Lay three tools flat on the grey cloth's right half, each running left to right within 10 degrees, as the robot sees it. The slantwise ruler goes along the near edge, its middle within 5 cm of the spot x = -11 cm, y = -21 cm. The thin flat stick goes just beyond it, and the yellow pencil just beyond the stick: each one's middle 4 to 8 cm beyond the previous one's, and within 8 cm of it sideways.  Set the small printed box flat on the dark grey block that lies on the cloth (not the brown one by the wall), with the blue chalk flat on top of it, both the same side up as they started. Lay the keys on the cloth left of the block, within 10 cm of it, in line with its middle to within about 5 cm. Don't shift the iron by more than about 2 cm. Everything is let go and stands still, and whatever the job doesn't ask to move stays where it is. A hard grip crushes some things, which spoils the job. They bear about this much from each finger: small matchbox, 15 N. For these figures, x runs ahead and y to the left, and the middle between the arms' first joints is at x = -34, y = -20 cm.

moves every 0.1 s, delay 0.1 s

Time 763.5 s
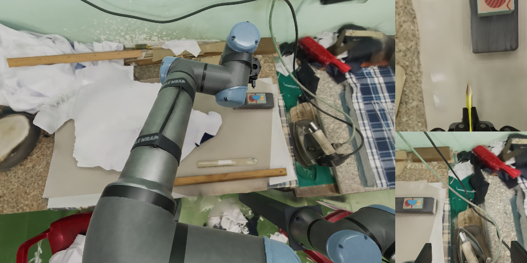C578 R631585280499587549600500504088 L534665326501599511498511401006

L522501381501494500495
L522502381500494500495
L522503381500494500495
L520516387500495500495
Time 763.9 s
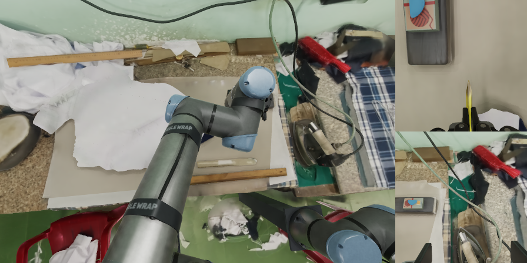C578 R631585280499587549600500504088 L539665297500599512503512401006

L519529393500495500495
L514549418500497500495
L509564441
L505562464
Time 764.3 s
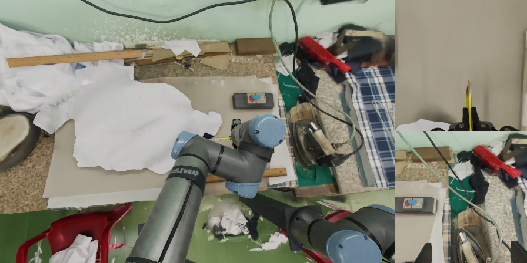C578 R631585280499587549600500504088 L543672274500599512506512401006

L503556479
L501539488
L501525493
L500514496500500500514
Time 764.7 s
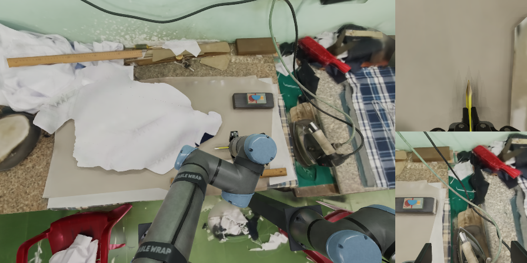C578 R631585280499587549600500504088 L544684269500599512506512401006

L500507498500500500513
L500504499500500500513
L500503499500500500513
L500502499
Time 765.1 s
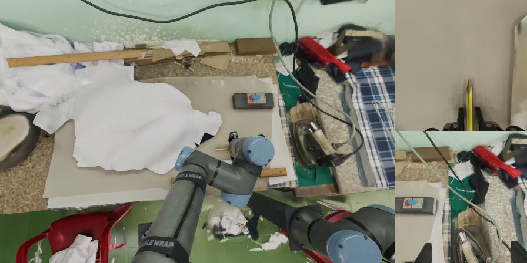C578 R631585280499587549600500504088 L544686269500599512507512401019

hold
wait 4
L500489501
L500478501
L494456513499502501500
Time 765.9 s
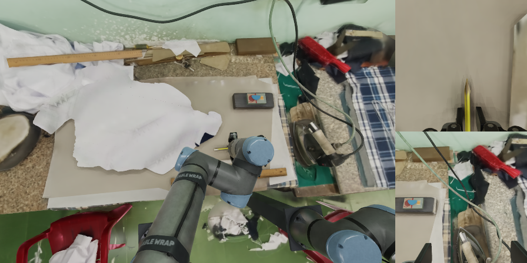C578 R631585280499587549600500504088 L543685268500599512506512401019

L489438526499504501500
L481426542499507502500
L474420553499510502500
L467426567498515504509
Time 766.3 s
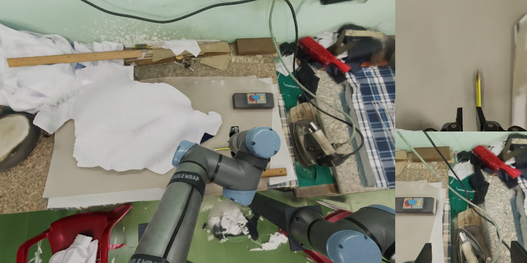C578 R631585280499587549600500504088 L541671275499599511502511401019

L462434577498519505509
L457451587497524506518
L453467593497527507518
L450481598497530508510
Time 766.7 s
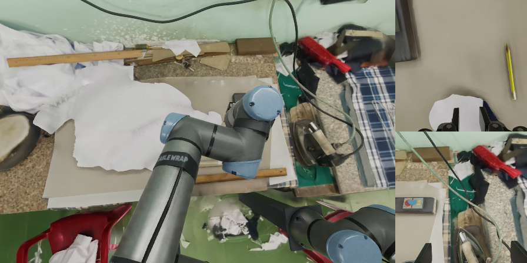C578 R631585280499587549600500504088 L532657294496600509485509401028

L449490600497531509509
L448499601498530509500
L448506602498529508500
L449516601499525507500
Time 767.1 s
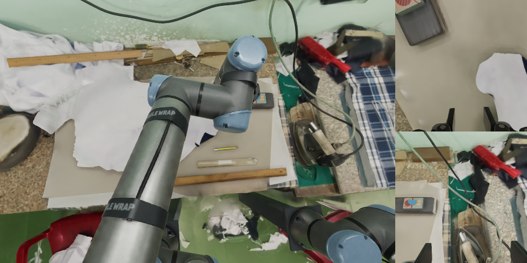C578 R631585280499587549600500504088 L521655318491599509460505408037

L449525599499522506500
L451534596499517505500
L453541593500513504500
L456547588500509503500
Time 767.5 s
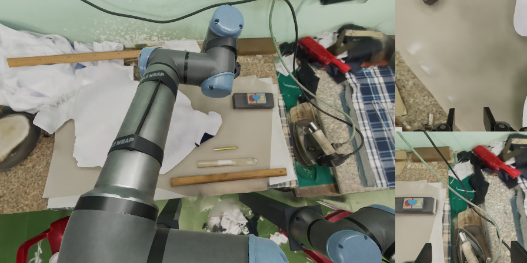C578 R631585280499587549600500504088 L510661342488599510445501417037

L459551583500507502500
L463552576500504502500
L466552570
L473544556
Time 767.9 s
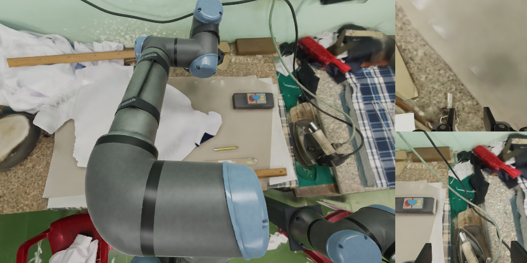C578 R631585280499587549600500504088 L501673362487599510440500420037

L478535544
L485523529
L490514518
L494507510
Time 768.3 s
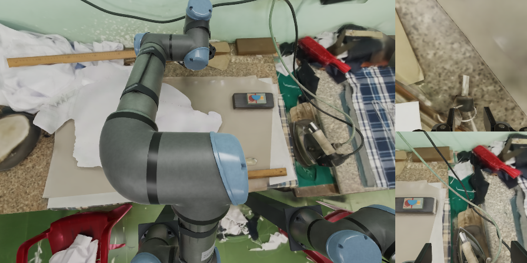C578 R631585280499587549600500504088 L497681371487599510440500420037

L497503505
L498501503
hold
hold
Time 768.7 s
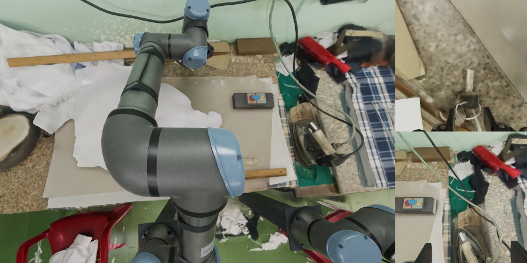C578 R631585280499587549600500504088 L496683373486599510440500420037

L501498499
L501499498
L501499498
L501499498
L501498498
L501498499
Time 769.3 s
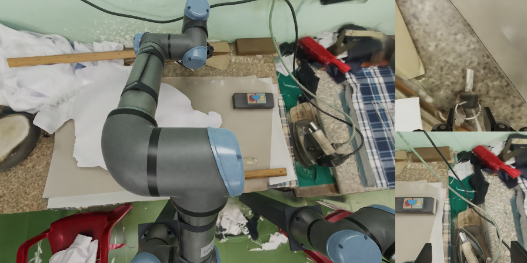C578 R631585280499587549600500504088 L496683373486599510440500420037

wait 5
L499502500
L499502500500499500500
L499503500
L499504500500498500500
L499505499
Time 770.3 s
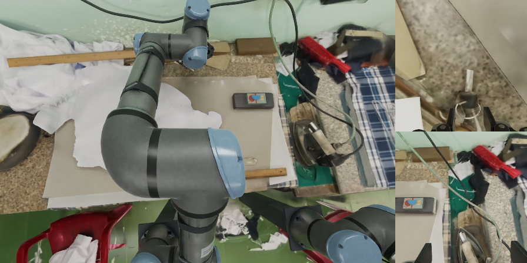C578 R631585280499587549600500504088 L496682373486599510441500420037

L499506499500497500500
L499507499
L499508499
L500508499
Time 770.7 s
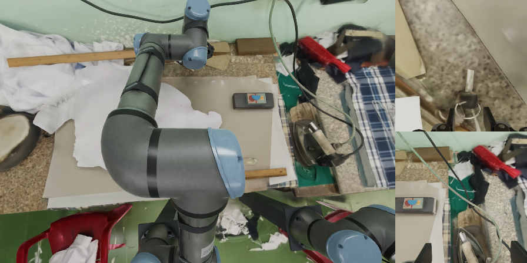C578 R631585280499587549600500504088 L496683373486598511442501418037

L500508499499498500500
L500508498
L500507498
L500507499500498500500
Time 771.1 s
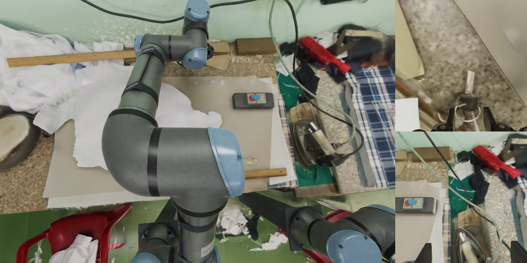C578 R631585280499587549600500504088 L496684372486599510443500418037

L500506499
L500507499
L500507499
L500507499
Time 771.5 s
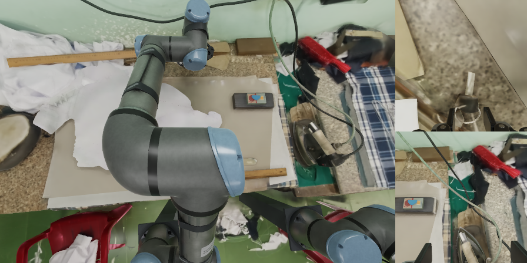C578 R631585280499587549600500504088 L496685372486598510444501417037

L500508499
L499508499
L499508499
L499507499
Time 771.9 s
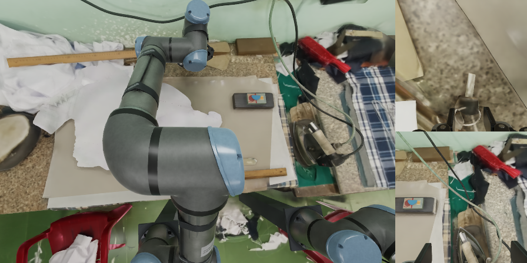C578 R631585280499587549600500504088 L496686372486598510444501417037

L499507499
L500507499
L500507499
L500507500
